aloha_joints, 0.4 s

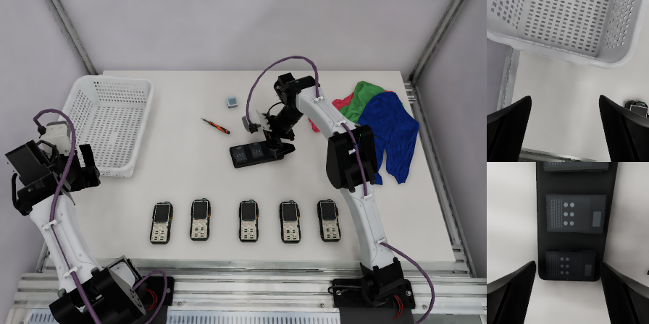R joints 22 144 130 -74 -31 -82, 432 -63 33, -17 49 -85, 96 27 -4, 70. L joints 37 58 52 -40 19 18, 246 435 188, 74 13 -66, 18 -98 1, 74. Camera -171 11 964, 50 2 -86, 1 -100 -1
[0.643, 1.008, 0.914, -0.692, 0.338, 0.321, 0.87, 0.385, 2.516, 2.267, -1.290, -0.541, -1.437, 0.83]

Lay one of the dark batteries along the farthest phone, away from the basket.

[0.643, 1.008, 0.914, -0.692, 0.338, 0.321, 0.87, 0.386, 2.493, 2.220, -1.245, -0.545, -1.426, 0.52]
